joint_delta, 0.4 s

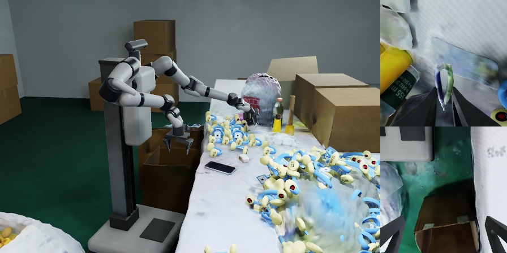R joints -53 73 -75 -142 -6 58 -57, 293 -169 135, -3 2 -100, 100 2 -3, 89. L joints -26 47 -16 -66 -55 7 -50, 546 550 70, 37 42 -83, -90 -5 -43, 16. Camera 881 -1586 820, -33 88 -34, 94 35 0

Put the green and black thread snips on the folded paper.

L489452517568462477528494
